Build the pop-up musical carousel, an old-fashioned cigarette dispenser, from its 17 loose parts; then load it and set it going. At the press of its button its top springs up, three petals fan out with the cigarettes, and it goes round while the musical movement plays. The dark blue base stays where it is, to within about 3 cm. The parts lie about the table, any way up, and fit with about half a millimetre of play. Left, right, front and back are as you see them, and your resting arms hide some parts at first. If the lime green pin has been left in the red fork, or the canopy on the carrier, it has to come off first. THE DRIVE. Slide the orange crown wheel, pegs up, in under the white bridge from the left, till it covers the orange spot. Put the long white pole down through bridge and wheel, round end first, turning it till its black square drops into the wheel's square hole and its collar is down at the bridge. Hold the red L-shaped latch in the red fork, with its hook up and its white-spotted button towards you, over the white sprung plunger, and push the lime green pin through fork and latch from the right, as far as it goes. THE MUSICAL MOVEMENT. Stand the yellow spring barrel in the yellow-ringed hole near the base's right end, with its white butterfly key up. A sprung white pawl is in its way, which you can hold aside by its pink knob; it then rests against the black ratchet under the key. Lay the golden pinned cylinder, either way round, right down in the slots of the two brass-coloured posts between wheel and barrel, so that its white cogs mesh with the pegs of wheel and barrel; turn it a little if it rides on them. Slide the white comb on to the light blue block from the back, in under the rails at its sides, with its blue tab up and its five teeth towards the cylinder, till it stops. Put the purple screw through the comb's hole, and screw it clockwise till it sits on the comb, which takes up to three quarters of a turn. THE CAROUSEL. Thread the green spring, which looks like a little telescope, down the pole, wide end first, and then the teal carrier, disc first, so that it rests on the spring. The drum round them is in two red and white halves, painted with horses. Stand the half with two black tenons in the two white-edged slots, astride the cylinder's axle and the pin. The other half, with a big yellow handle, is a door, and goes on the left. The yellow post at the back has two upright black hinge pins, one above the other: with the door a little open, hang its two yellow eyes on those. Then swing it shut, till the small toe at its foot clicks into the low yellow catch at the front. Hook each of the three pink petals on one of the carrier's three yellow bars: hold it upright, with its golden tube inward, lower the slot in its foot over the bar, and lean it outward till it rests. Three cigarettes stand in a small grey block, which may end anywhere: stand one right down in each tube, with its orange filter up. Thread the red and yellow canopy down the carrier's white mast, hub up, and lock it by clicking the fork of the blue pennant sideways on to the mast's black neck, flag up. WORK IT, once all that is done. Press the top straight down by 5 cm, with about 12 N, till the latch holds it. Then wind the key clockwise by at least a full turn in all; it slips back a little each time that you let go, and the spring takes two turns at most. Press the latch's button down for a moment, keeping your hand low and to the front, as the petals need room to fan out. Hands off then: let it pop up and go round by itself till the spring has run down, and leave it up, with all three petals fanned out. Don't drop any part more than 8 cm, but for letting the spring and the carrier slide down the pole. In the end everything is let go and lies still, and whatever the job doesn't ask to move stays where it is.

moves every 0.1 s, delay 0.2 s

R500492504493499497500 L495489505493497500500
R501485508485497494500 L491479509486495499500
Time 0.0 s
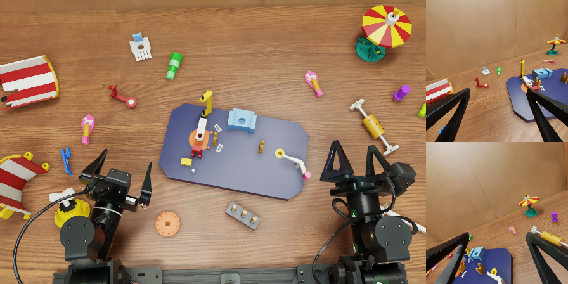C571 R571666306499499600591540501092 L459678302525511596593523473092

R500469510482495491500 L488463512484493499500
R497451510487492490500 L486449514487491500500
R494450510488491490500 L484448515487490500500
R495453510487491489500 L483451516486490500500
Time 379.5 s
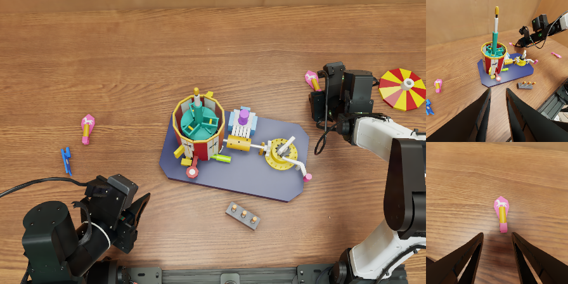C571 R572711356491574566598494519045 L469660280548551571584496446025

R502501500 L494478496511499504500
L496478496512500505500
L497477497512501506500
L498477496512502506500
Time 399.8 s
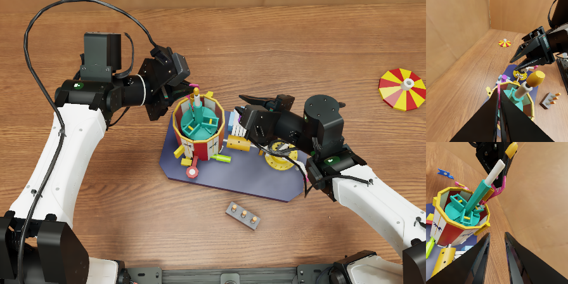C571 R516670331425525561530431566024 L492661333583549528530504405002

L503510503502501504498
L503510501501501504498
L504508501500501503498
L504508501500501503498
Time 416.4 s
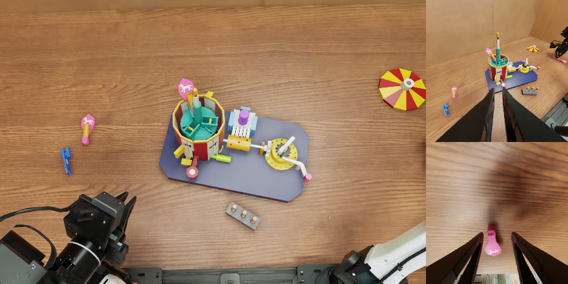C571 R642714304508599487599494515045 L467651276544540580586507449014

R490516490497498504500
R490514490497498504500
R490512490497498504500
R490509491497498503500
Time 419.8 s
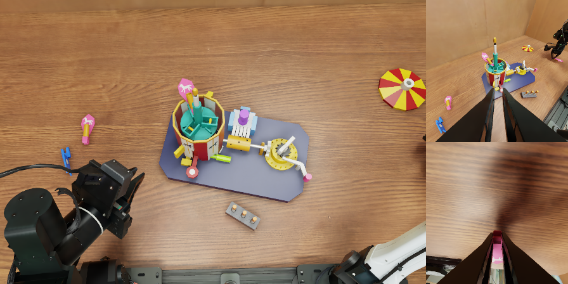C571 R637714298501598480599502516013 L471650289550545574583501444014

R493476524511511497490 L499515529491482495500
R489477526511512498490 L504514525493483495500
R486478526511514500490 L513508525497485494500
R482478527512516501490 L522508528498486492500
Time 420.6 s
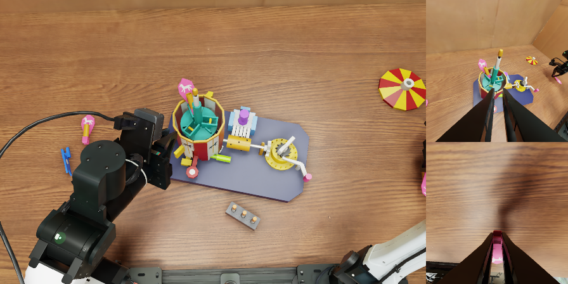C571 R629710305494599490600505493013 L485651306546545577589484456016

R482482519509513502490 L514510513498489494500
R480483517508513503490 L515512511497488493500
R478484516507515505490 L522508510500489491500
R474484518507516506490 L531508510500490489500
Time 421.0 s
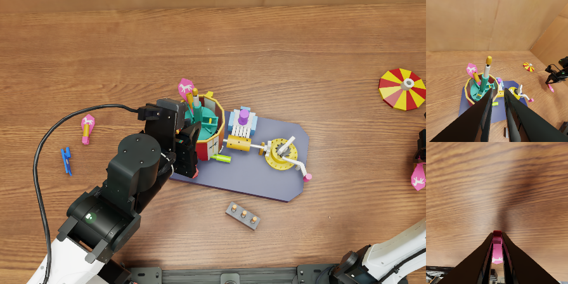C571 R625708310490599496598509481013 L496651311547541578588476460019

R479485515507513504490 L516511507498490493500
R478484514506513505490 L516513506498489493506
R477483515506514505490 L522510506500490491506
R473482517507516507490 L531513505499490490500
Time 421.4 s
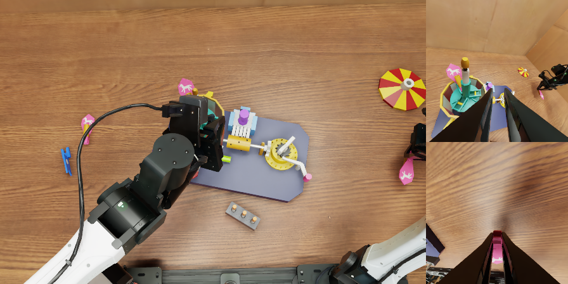C571 R619707313485599499594514469013 L507652314548536580587467463022

R478483514506513505490 L517513504498491493500
R479482514506513506490 L517512502499490492500
R477482515506514506490 L522507501501490489500
R472482515505515508490 L531513498499491488500
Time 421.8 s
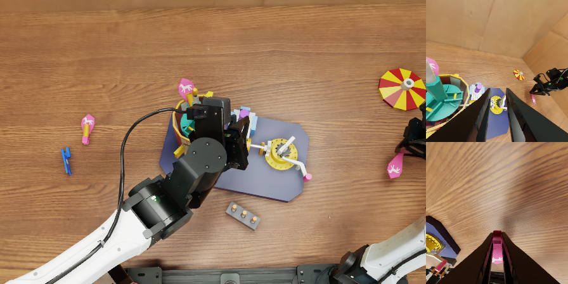C571 R613705316479598503588520458013 L518655315549532581584459466024

R478483513505512506490 L517513499498492492500
R478483513505512506490 L516510497499492491500
R476482512504514507490 L522506495501491488500
R472481513504515509490 L530513491499492487500
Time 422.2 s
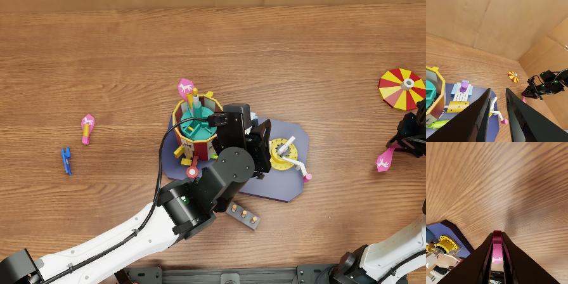C571 R608704318473596506581526448013 L528659314550529582581450468024

R478482512504512507490 L517512494498492492500
R474481512503514509490 L515507494499492490500
R468479513502517512490 L519502493501492487500
R461476513501520515490 L521506495500493489500
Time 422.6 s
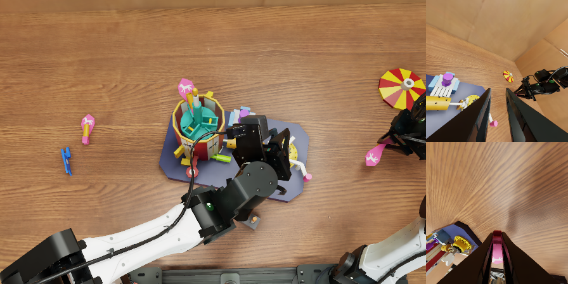C571 R602702320467594509572531438013 L538665311551526582576442471024

R459474513500521517490 L516508500499493492500
R458473512499522518490 L511500513500493493500
R458473511497522518490 L511496522501494494500
R458473510496521519490 L506494517502495496500
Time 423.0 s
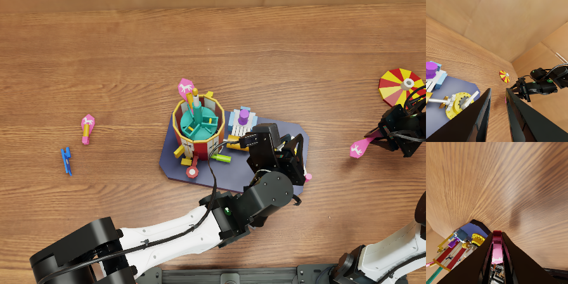C571 R591699323456589513554538425013 L546669310551524582572436473024

R459472509495521519490 L500494511502495497500
R459472507494520520490 L498493504502496497500
R460471506493519520490 L498492503502497497500
R460471505492518520490 L497493503501497497500
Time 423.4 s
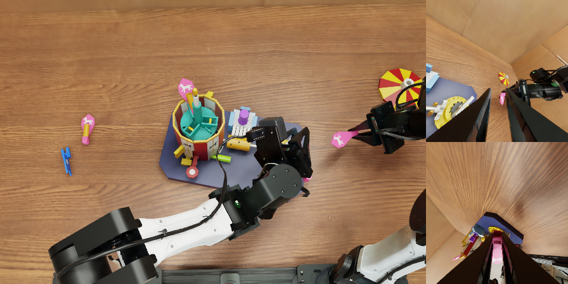C571 R580694324444581516531538413013 L548670314551523583572435474024

R461471503491517520490 L497493503501497498500
R471475503494513515490 L497494503501497498500
R474476502494511514490 L497494503501497498500
R476477501495510513490 L497496502501497499500
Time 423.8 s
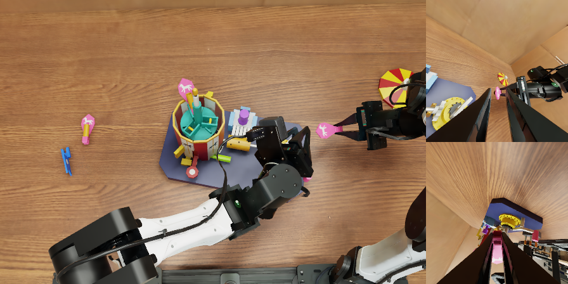C571 R571690325433573517511531406013 L548669314551522583571435474024

R475477500495509513490 L498498501
R480479501497507510490 L499498501
R483480501498506509490
R484481500498505508490
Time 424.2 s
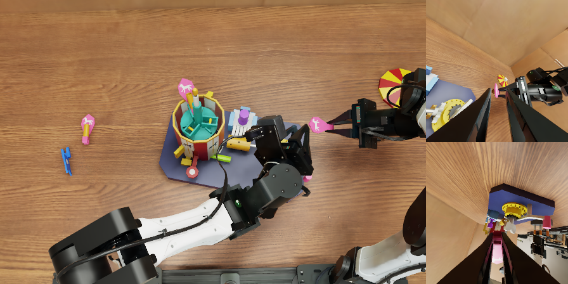C571 R566687325428567517499524403013 L548668315548521585571434475024

R484481500499504508490
R484481500499504508490
R484482499499503507490
R484482499499503507490
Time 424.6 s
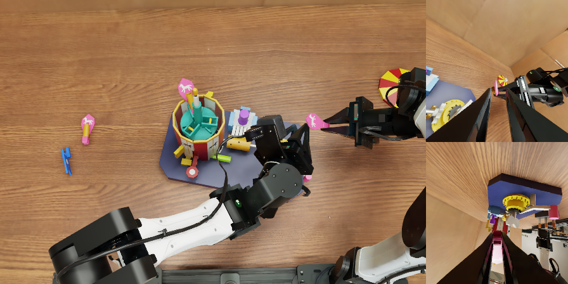C571 R563685325425563517493519402013 L547668315548521585571434476024

R485483499500503506490
R488484500501502505490
R491486500502501504490
R492487500503501503490
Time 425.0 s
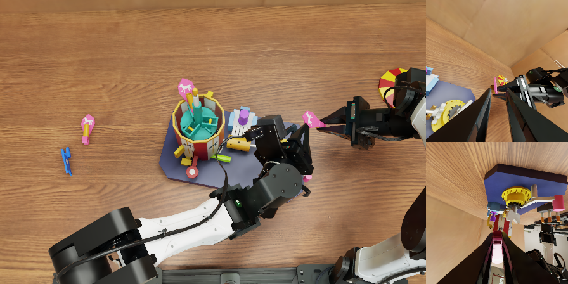C571 R561684325422561517490514402013 L547668315548520585571434476024

R493487500503500502490
R493487500503500502490
R494489501503500502490
R497493501
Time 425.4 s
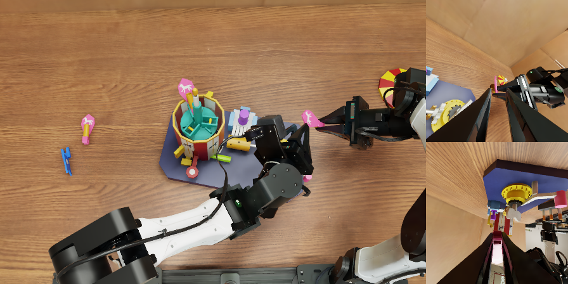C571 R560682325422560518489515402013 L548668315548520585571434476024

R498497501
hold
hold
hold
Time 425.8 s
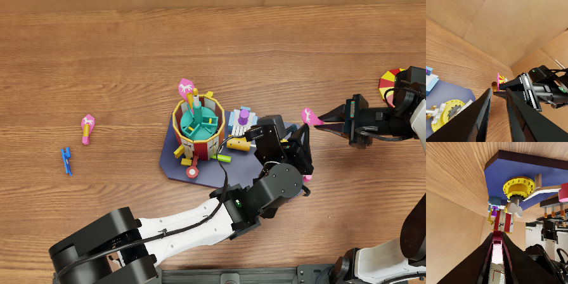C571 R559680325421558519488516402013 L548668315548520585571434476024

hold
L503502506499499500500
L505503511
L505504512498498500500
L503508512497498501500
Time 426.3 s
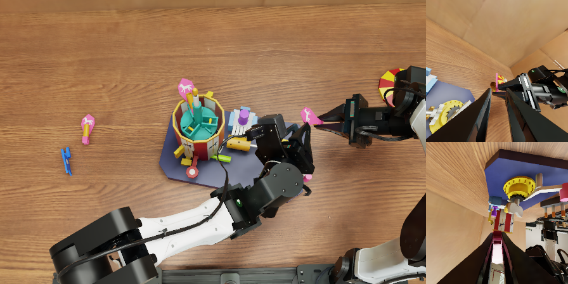C571 R559680325421558519488516402013 L549667316548519585570433475024

L502508512497498501500
L502508511
L501508510
L501508510
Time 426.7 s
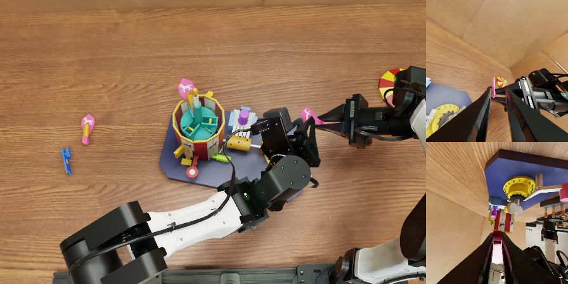C571 R559680325421558519488516402013 L551667319547520586571433477024

L502508510
L502508509
L501509506
L500508503
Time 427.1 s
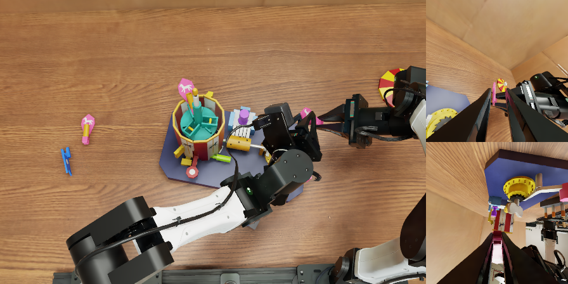C571 R559680325421558519488516402013 L551668321545520587571433479024

L500507502
L500507502
L500507502
L500506502
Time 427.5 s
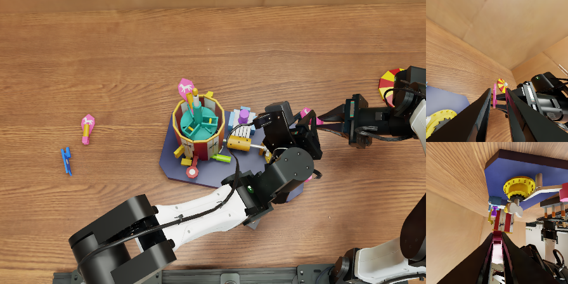C571 R559680325421558519488516402013 L552668322545521587571433479024

L500504501
hold
hold
hold
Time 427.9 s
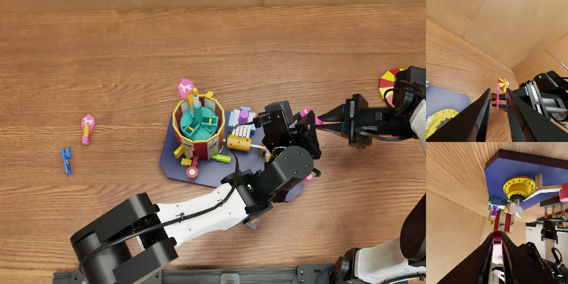C571 R559680325421558519488516402013 L552669322546522586572434479024

L499500500500500500475
L499500500500500500475
L499500500500500500493
hold
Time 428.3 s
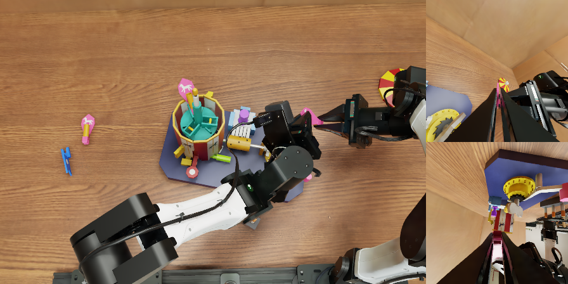C571 R559680325421558519488516402013 L551670322546523586572434479002

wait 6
R500500500500500500514
R500500499500500500512
R500500500500500500510
hold
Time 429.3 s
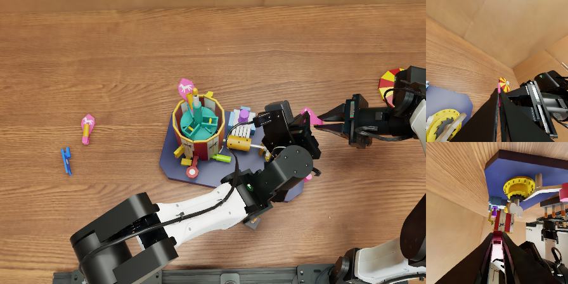C571 R559680325421558519488516402024 L551670322546522586572433479002

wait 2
R509495498 L490497500501499505498
R516490496 L480494501501498510498
R525482496 L466489501502497516498
R534476500506499498500 L454483504503496520498
